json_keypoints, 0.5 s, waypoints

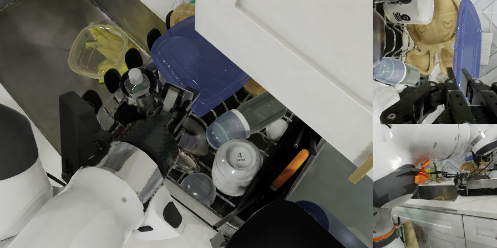R 718 -13 271, 45 78 -44, 22 38 90, 14. Camera 692 -313 780, 3 46 -89, 100 -7 0
{"arm": {"points": [663.1, -106.1, 323.4, 713.8, -19.4, 255.6, 721.4, -6.6, 286.2]}}

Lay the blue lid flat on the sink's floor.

{"arm": {"points": [549.3, -9.9, 342.8, 570.3, 85.5, 272.4, 573.4, 95.3, 289.5]}}
